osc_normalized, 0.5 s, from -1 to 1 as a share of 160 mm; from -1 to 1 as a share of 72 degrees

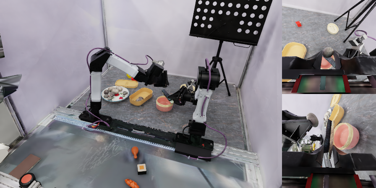R 245 -118 104, 30 94 -18, 33 -27 -90, 32. L 299 -62 171, 89 -27 -37, -17 -94 29, 42. Camera -778 -256 817, 79 26 -56, 32 -95 0

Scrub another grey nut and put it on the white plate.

[0.000, 0.000, 0.000, 0.000, 0.000, 0.000, 1.00, -0.224, -0.081, -0.173, -0.002, -0.006, -0.059, 1.00]
